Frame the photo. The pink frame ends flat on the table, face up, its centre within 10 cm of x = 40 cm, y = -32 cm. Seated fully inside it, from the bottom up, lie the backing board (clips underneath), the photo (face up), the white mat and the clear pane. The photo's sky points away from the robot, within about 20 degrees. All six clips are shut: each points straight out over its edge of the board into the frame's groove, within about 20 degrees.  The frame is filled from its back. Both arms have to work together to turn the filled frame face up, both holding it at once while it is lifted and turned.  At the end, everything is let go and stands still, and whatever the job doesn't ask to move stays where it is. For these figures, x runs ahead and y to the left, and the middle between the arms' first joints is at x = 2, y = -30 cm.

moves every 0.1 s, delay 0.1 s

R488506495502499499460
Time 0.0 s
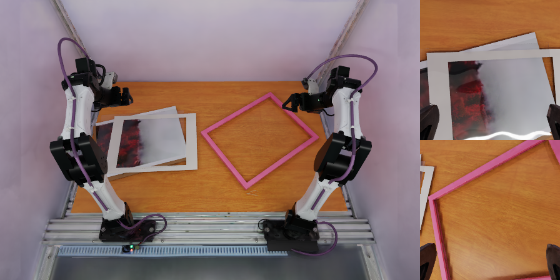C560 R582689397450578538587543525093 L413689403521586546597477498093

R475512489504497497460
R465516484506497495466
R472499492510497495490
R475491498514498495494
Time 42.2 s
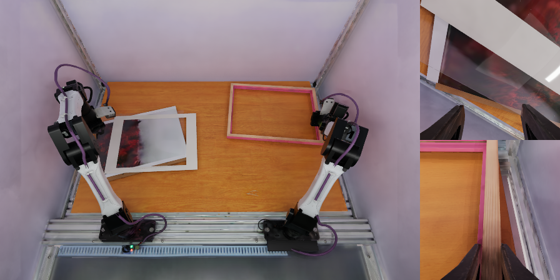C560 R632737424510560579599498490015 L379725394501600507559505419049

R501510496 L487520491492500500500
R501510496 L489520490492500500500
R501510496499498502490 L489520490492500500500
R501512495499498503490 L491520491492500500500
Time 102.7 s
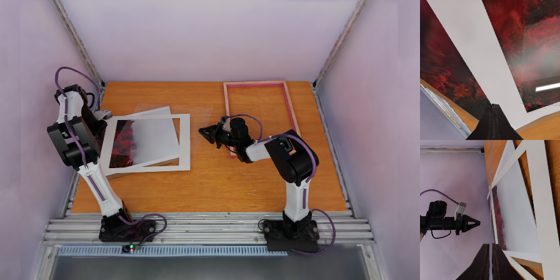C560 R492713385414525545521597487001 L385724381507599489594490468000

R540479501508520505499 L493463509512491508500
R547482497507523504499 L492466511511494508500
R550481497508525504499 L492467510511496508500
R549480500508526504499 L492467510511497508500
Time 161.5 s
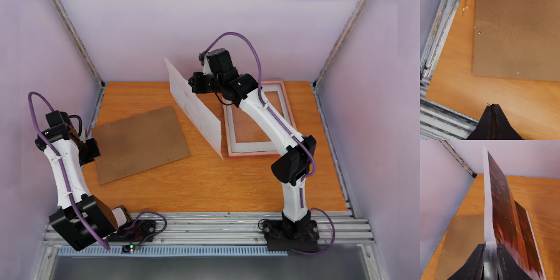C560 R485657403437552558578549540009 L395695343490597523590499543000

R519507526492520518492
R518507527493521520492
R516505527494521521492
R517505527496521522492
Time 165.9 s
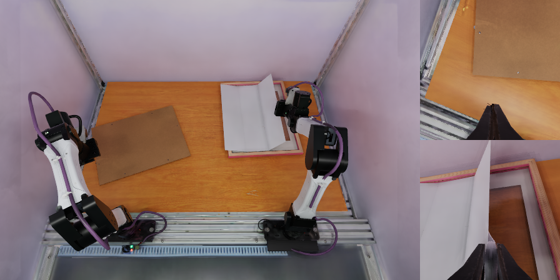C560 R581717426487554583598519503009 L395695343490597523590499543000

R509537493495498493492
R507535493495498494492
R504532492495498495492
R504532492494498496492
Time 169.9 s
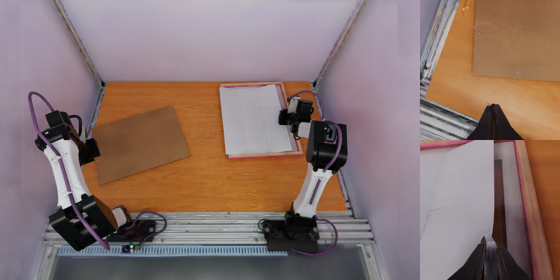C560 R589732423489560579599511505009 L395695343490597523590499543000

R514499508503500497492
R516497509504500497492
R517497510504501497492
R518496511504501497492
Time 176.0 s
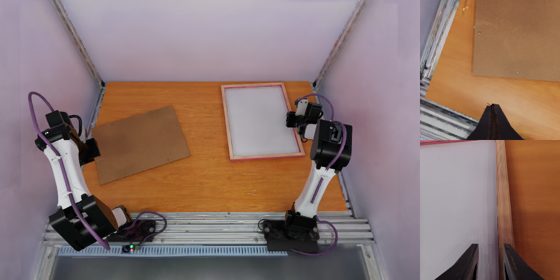C560 R598734422490559580599509505020 L395695343490597523590499543000

hold
hold
R500492501
R500484501
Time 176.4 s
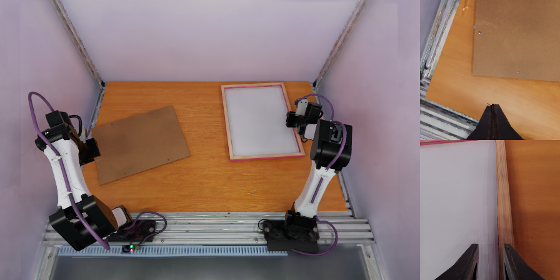C560 R598734422490559580599509505020 L395695343490597523590499543000

R500472501
R500460502
R486459504500498502500
R470465505500496504500
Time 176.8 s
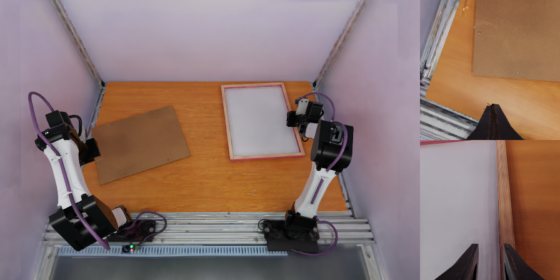C560 R598730422490560579599510505020 L395695343490597523590499543000

R456480503496494507500
R461492499494495508500
R463493498494495508500
R463490498494496509500
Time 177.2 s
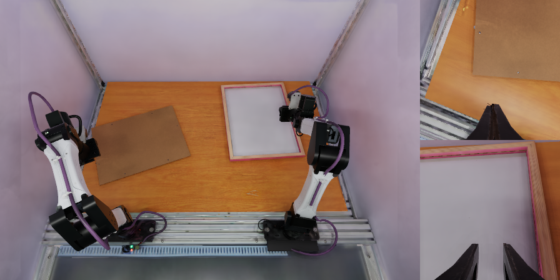C560 R585725423483561577598513512020 L395695343490597523590499543000

R458488499494495509500
R462486500495495509500
R459486499495494509500
R459488498494495509500
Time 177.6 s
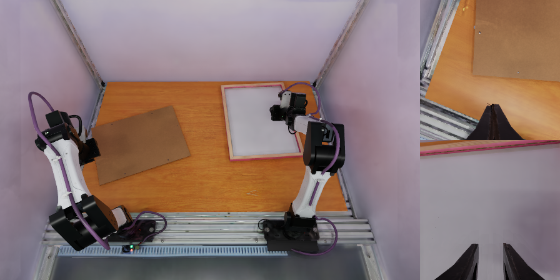C560 R574725423475564573597519516020 L395695343490597523590499543000

R456489497493495509500
R463489498494496508500
R460491496493495509500
R460494494492495509500
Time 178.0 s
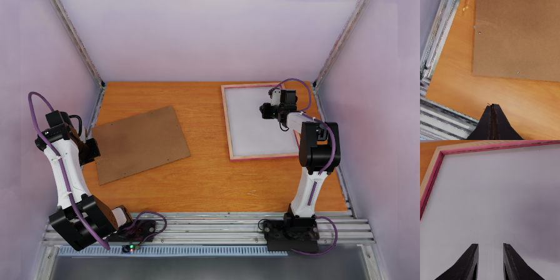C560 R561723423468565568595525520020 L395695343490597523590499543000

R456495494491495509500
R464498495492496508500
R459501493491495507500
R459505492489495507500
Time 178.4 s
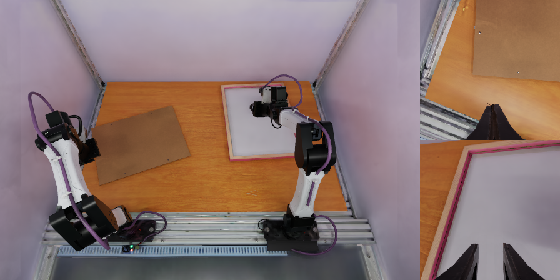C560 R549720423461566564592531524020 L395695343490597523590499543000

R454507491487494507500
R463508492488495507500
R461508489488495506500
R461509488487496506500
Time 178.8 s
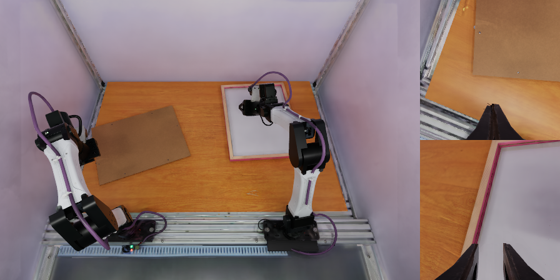C560 R537719422454567558589537528020 L395695343490597523590499543000

R456508488486495506500
R463508490488496506500
R461509488487495505500
R462509486487496505500
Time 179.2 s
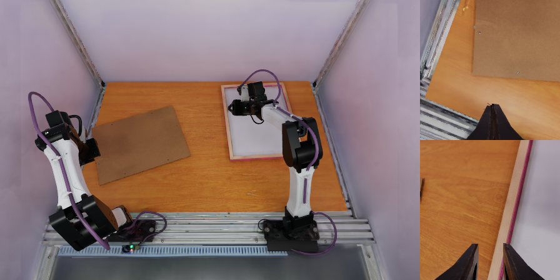C560 R524719420449569551586542529020 L395695343490597523590499543000

R457508487486495505500
R465508487487496504500
R462509485487495504500
R462511484486495503500
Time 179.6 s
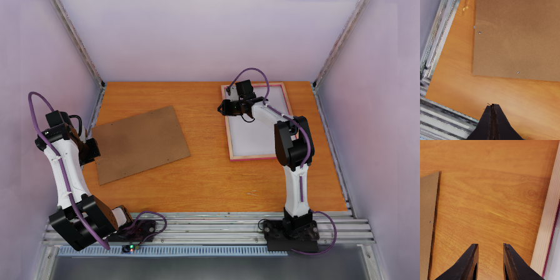C560 R512720418444571543583547530020 L395695343490597523590499543000

R458511483485495503500
R465510485486496503500
R464511481486496503500 L497512500497502500500
R464512481485496502500 L494524500494504499500
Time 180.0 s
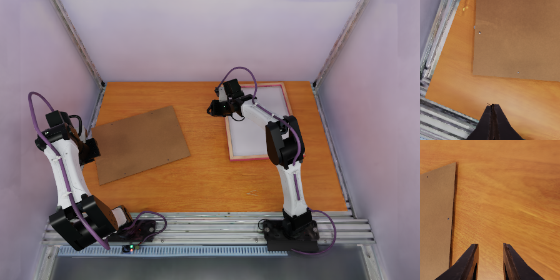C560 R500720415440572535580551531020 L395695343490597523590499543000

R459512481485495502500 L491536500492507498500
R467512484486496501500 L491533501493506498500
R466514479485495501500 L490532502494507498500
R466515477484496500500 L489531504495508499500
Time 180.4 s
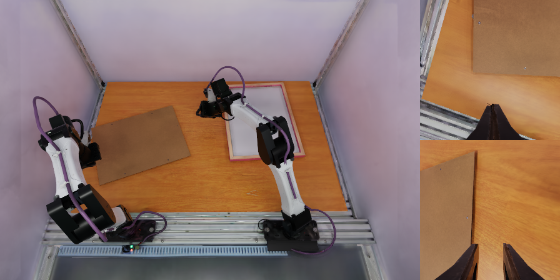C560 R487721413438573527578555531020 L394704342494599515592500540000

R461515478484495500500 L488537503493509498500
R469516479485496500500 L491533502494508498500
R471523477485496499500 L490535502494508498500
R476529476485497499500 L490535502494509499500
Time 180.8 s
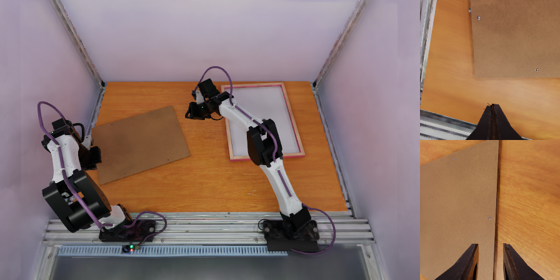C560 R475723410436574519576558531020 L391714343497600508594500534000

R476530480486497499500 L489538501493509499500
R485526484488498499500 L492530500494507499500
R492521487490498499500 L493526500497505500500
R499516488491499499500 L495521500499504500500
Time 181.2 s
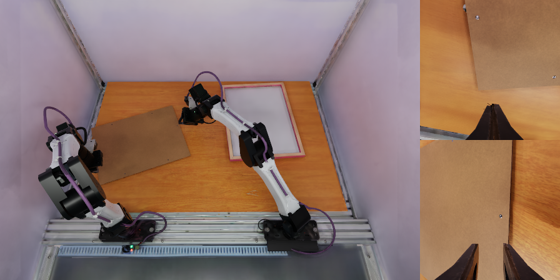C560 R468730406436576512575559529020 L389724344500600502596500528000

R501511492493500500500 L497522499499503500500
R501510493494500500500 L498521499498503499500
R502512494494500500500 L498518499
R502513494495500500500 L498515499
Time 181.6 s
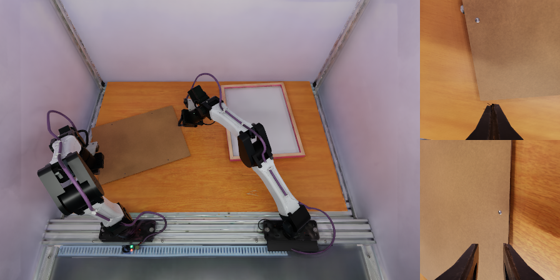C560 R468731405436576510575560528020 L388729344500600501597500525000

R502514494495500500500 L499514498
R502515493495499500500 L499514497
R502514494495499500500 L499514497
R502513494495499500500 L500513497
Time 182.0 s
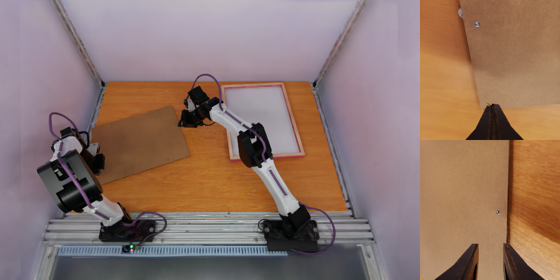C560 R468732405436576510575560528020 L387732344500600502597500525000

R502513494495499500500 L500510497
R502513493494499500500 L501507497
R502513493494499500500 L501505496
R502513493494499500500 L501505496
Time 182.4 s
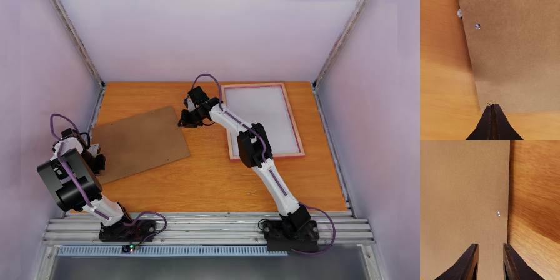C560 R467732405436576511575560528020 L387734345499600502597500525000

R502513493494499499500 L502505495
R502513493495500499500 L502505495
R502510494496500499500 L502504496
R502503496 L501503497
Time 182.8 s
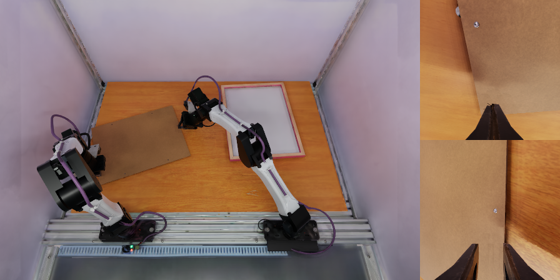C560 R467735404436576508575561526020 L387734344500600501597500524000

R501499498 L500501499
R501499498
hold
hold
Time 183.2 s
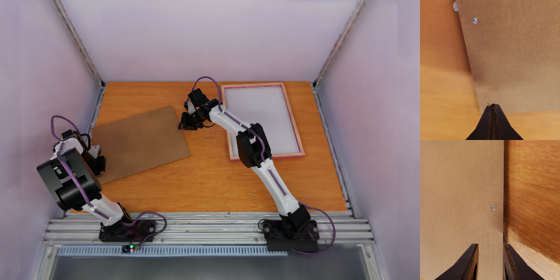C560 R467736403436576506575561525020 L387735343500600501597500524000

hold
R500497501
R500496501
R500496501
R500496501
R500496501
R500496501 L500506500
R500496501 L500513500
R500496501 L500516500
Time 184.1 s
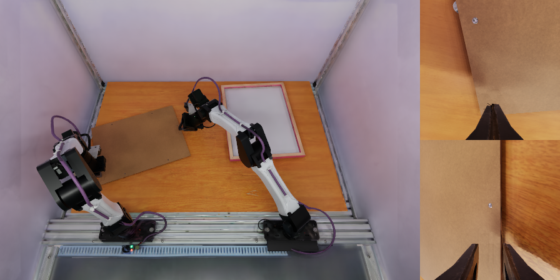C560 R468737403436577506575561525020 L387736343500600501597500524000

R500497501 L500516500
R500500502 L498512502
R500504504502500501500 L498509504
R500508505 L498509503
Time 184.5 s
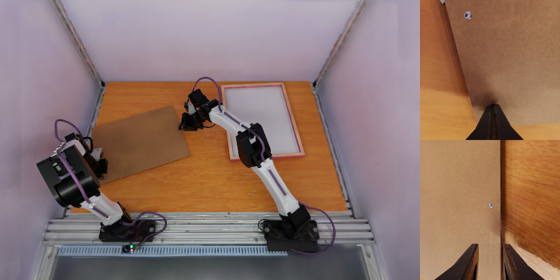C560 R468737403436577506575561525020 L388740343501600499597499524000

R500511506503499501500 L499509502
R495507506503499502500 L499507501
R491506504503499502500 L500507500
R488507502502499503500 L500507500
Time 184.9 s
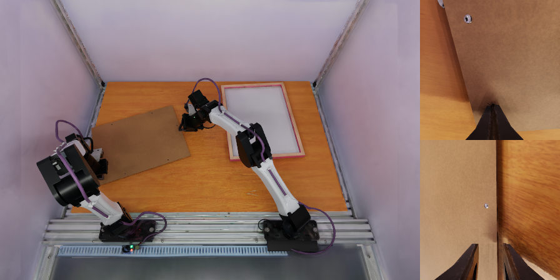C560 R468738403436577506575561525020 L387741343501600500597499524000

R486507500501500504500 L500507500
R487507501499500508500 L500507500
R489508500497500512500 L500507500
R491509499494499516500 L500507500
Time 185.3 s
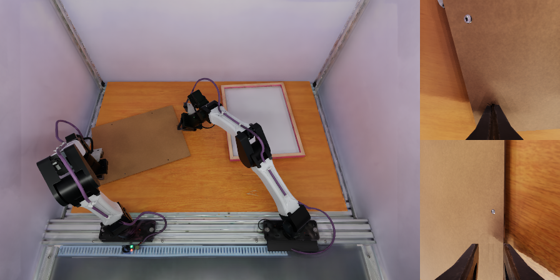C560 R466738403433574507573563525020 L387741343501600500597499524000

R492504500494499518500 L500507500
R491503498493499518500 L500507500
R492502497494499519500 L500507500
R490498497494499518500 L500507500
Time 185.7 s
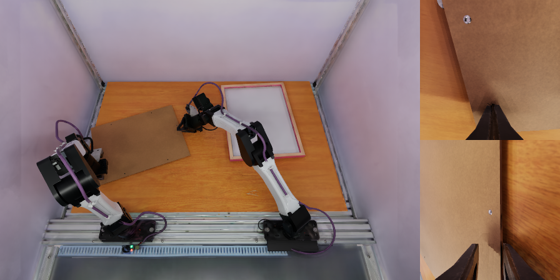C560 R465739404423564503563575521020 L387741343500600500597500524000

R490498496494499517500 L501507500
R488498496495499514500 L501507500
R486497495496499513500 L501507500
R486497496497498511500 L501506500
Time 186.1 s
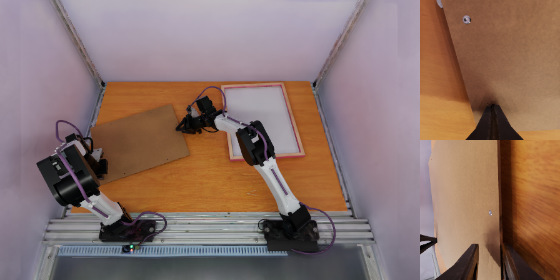C560 R463739403415553501552584516020 L387741343500600500597500524000

R488497497498498509500 L501506500
R489498497500498507500 L501506500
R491500496500497506500 L501506500
R491501496501497505500 L501506500
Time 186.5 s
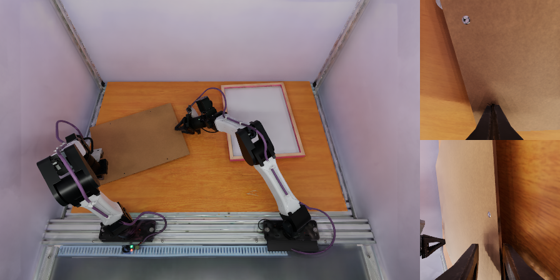C560 R462738403413549501549586513020 L387741343500600500597500524000

R491500496501496505500 L501506500
R491500496501496505500 L501506500
R492500495501496504500 L501506500
R493500495500497504500 L501506500
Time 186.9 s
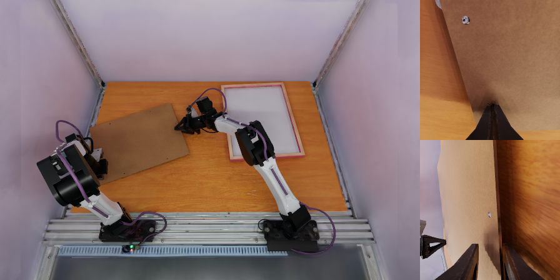C560 R462738403412547501547587513020 L387741343500600500597500524000

R495499496500498502500 L502506500
R496499497 L501506500
R497499497 L502506500
R497499497 L502506499
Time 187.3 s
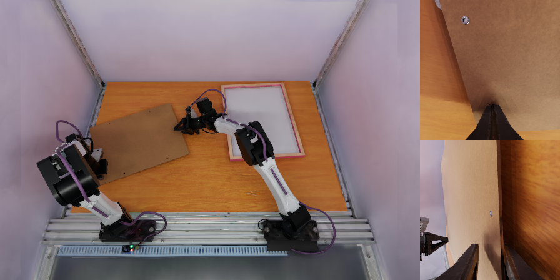C560 R461738403411545500545588514020 L387741343500600500597500524000

R497499498 L502506500
R497499498 L502506499
R498499498 L502506500
R498498499 L502506500
L502506500
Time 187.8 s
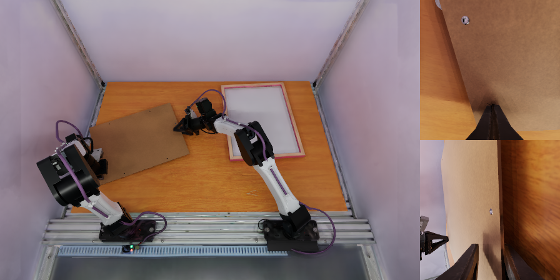C560 R461739402411545499545588514020 L387741343500600500597500524000

R499498501 L502506500
L502506500
L502506499
L502506499
L502506499
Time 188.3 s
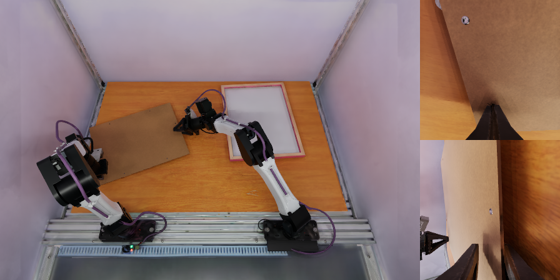C560 R461738402411545499545588514020 L387741343500600500597500524000

L502506500
L502506500
L502506500
R500500500501500500480 L501491500
R500500500501500500480 L500476500
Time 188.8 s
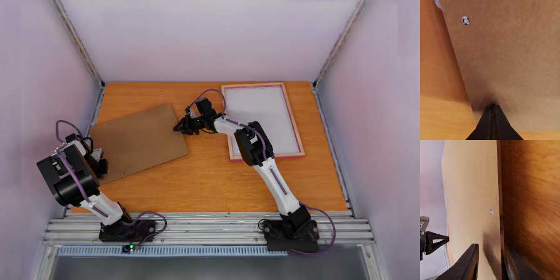C560 R460738402411545499544589514017 L387741343499600500597501524000

R501501500500500500486 L501476500
R505504501497502502488 L503463501
R510500507496503506489 L502451502
R514496512495504510489 L502441503
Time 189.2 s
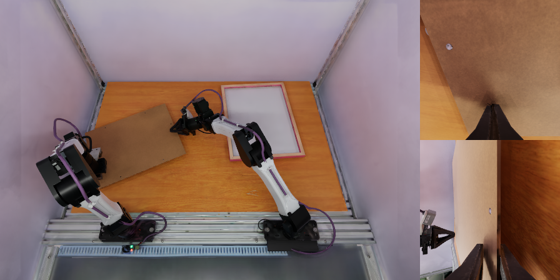C560 R456735399409540495539591514011 L387738343500600498597500524000

R516486512493504516490 L508432502507497502500
R519474515492505520491 L516430498510493502500
R524454517496505520492 L523428495513490503500
R528434519501506518494 L525425496515487503500
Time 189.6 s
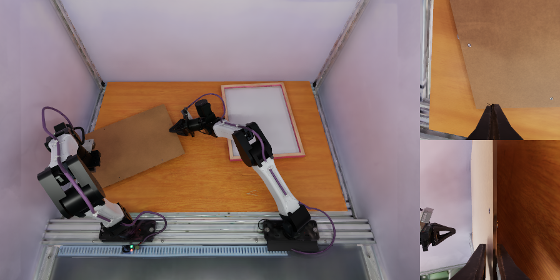C560 R456732397404526491526596506006 L386721344496600505596503527000

R531425521511508515495 L527426499516486503500
R527433522512509511500 L522447499512489500500
R527433523519511510500 L522449498511489500500
R527437523525512511500 L517466497507492498500
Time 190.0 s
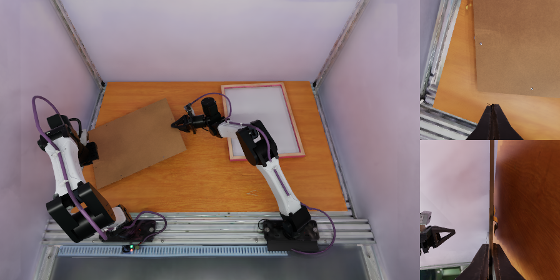C560 R459721398402516493516599507003 L391703344489598518593504537000

R528433522530513511500 L514473499506494499500
R524435522528511511498 L509482499505496499500
R525428524533512512498 L508486500504498499500
R523436523528511511498 L507487501504499499500
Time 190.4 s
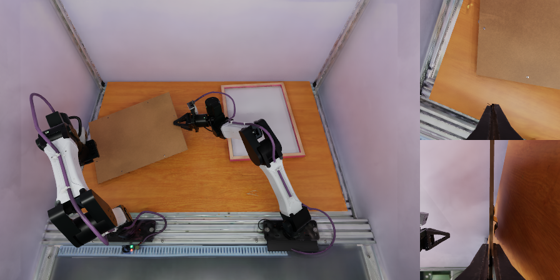C560 R462716398401514500514597518003 L393699343489597520591502542000

R526436522530512510498 L507487502504500500500
R529435523533513510498 L506488502504500500500
R532432523537514510498 L504490502504500500500
R530436522533513510498 L502495501
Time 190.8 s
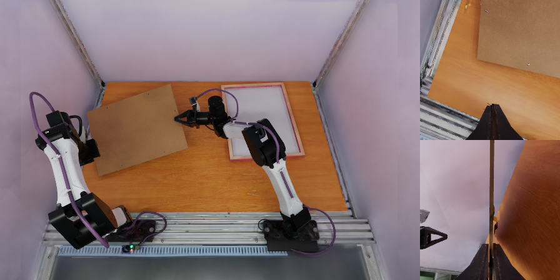C560 R464710399401510506512594533003 L394696343489597522590501543000

R531433522535513510498
R533433521537514509498
R536434518539515508498
R533439517533514507498
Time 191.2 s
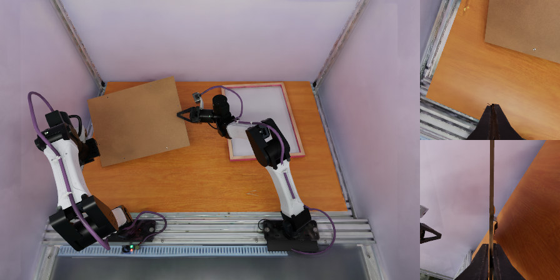C560 R468704400401506511511585551003 L395695343489597523590500543000

R534437517535515507498
R536439518537516506498
R540439516539516505498
R543439516542517504498
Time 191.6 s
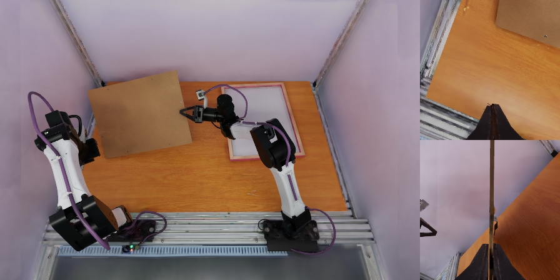C560 R471697399401502516513573567003 L395695343489597523590500543000

R545442517542519503498
R540449518535518503498
R538453517533517502498
R536456516531517502498
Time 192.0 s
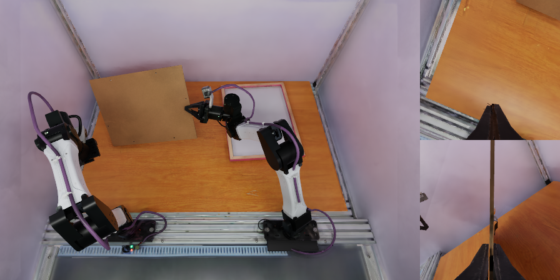C560 R477690399402499521517553583003 L395695343489597523590500543000

R537458514530516501498
R535461515525516502498
R534463517524516502498
R534466517522516502498
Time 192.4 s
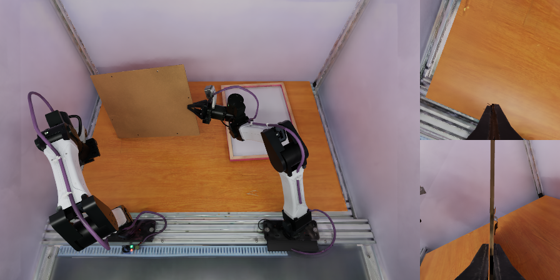C560 R480687398403497524521539590003 L395695343489597523590500543000

R534466516522515502498
R535466515522516502498
R536467516522516501498
R534468517520515502498
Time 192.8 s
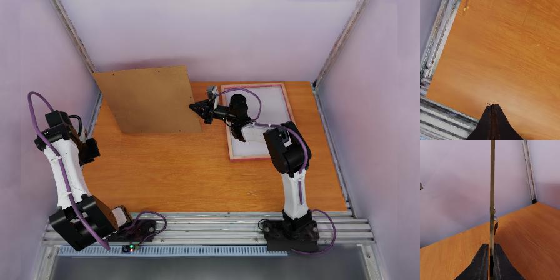C560 R482686398403497526524529593003 L395695343489597523590500543000

R530469517517514503498
R527470517514513504498
R526471516512513504498
R525471515511512504498
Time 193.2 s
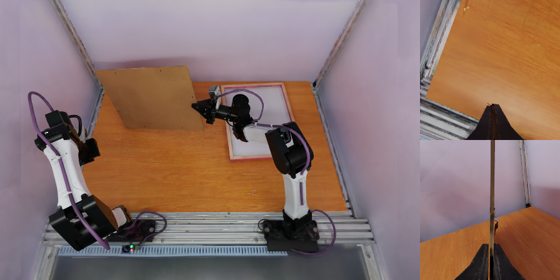C560 R484685398404496528526523594003 L395695343489597523590500543000

R525471515511512504498
R523472515510511504498
R516474511509508505498
R507479503507504504498
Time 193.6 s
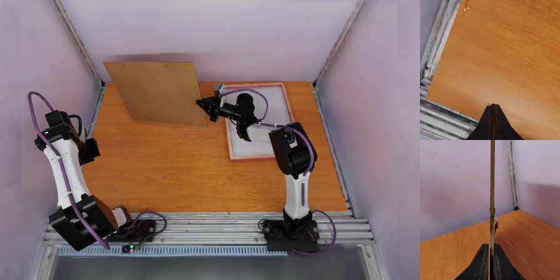C560 R490682402407495536535519592003 L395695343489597523590500543000

R499487496505500503498
R495495494502497501498
R494501495
R495503496
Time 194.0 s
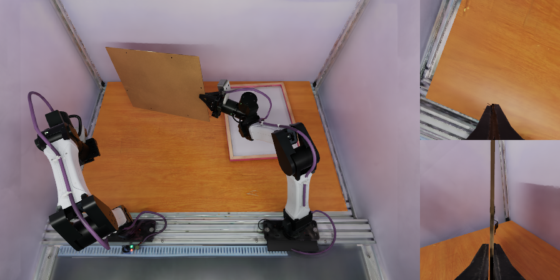C560 R492677403409489539538514592003 L395695343489597523590500543000

R496503497
R496503497
R497503497
R497503498
R498503499
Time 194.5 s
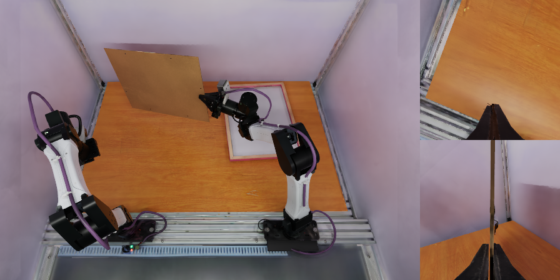C560 R491677403408489538536514592003 L395695343489597523590500543000

R499503501
R500503502
R500503502
R500503502
R500502502
R500502502
R500502502
R500502502
R500502502
